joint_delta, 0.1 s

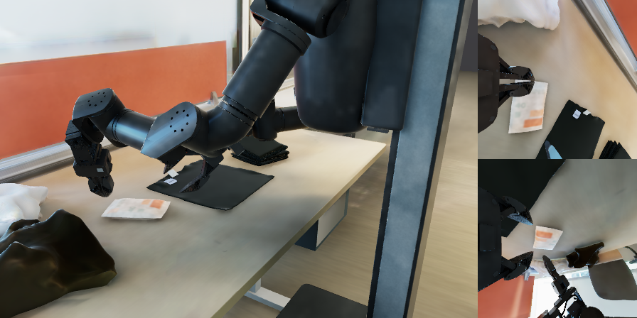R joints -19 -16 52 -91 62 -5 33, 424 151 70, 43 71 -56, 42 40 82, 72. L joints -27 29 -13 -77 -24 38 -71, 545 295 60, 30 -41 -86, -81 -58 -1, 0. Camera -327 952 544, 51 -79 -35, -84 -55 0

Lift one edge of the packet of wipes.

R479495525512485506484501 L496497497508499497501500
